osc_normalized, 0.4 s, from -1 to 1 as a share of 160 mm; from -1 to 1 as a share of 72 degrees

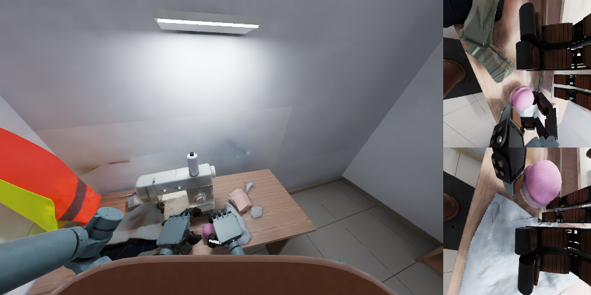R 337 41 29, -4 22 -98, -100 4 5, 57, tips -70 -68 111, -89 -143 119, -61 -144 115, -14 -82 62, 5 -92 53. L 321 117 91, 0 -44 -90, 96 26 -12, 84, tips -77 66 113, -93 163 114, -68 173 112, -12 82 59, 8 92 53. Base. Camera 54 0 711, 84 0 -55, 0 -100 -1

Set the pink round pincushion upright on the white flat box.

[0.003, -0.051, 0.044, 0.071, 0.011, -0.031, 0.23, 0.000, 0.000, 0.000, 0.000, 0.000, 0.000, 0.000, 0.000, 0.000, 0.000, 0.000, 0.000, 0.000, 0.000, 0.000, 0.035, -0.092, -0.051, 0.006, 0.002, -0.007, -0.17, 0.000, 0.000, 0.000, 0.000, 0.000, 0.000, 0.000, 0.000, 0.000, 0.000, 0.000, 0.000, 0.000, 0.000, 0.000, 0.000, 0.000, 0.000]
